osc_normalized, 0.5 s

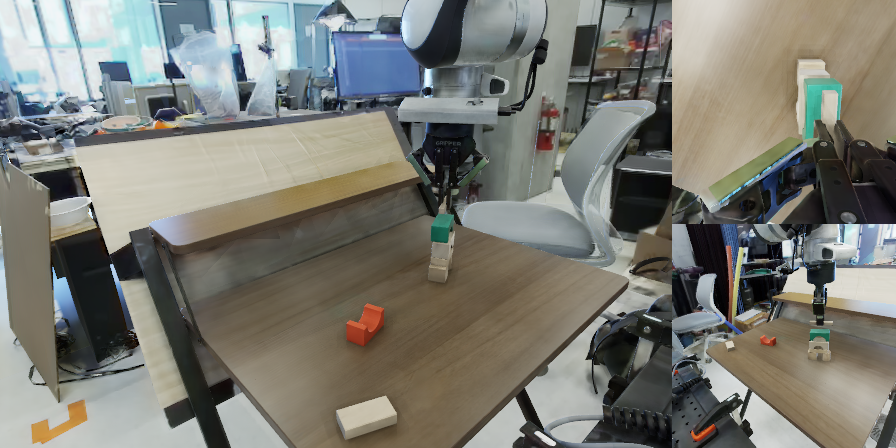R 669 -109 140, 1 0 -100, 85 52 1, 9. Camera 227 426 369, 77 -53 -37, -58 -81 -4

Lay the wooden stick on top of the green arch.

[0.000, 0.008, -0.053, 0.004, -0.001, -0.007, 1.00]
